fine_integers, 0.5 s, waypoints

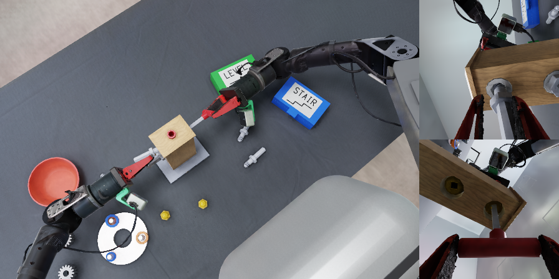R 442 -122 173, 0 100 2, -51 -1 86, 63. L 445 72 175, -6 -100 2, 18 -3 -98, 28. Camera 222 61 919, 21 -17 -96, -63 -77 0
44203,-12212,17334,-5206,19004,19314,6350,44472,7175,17516,2578,21232,-21815,2801

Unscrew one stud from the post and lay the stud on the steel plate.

44161,-12211,17342,-5204,19003,19317,4828,44579,7057,18006,10456,14665,-14933,2792
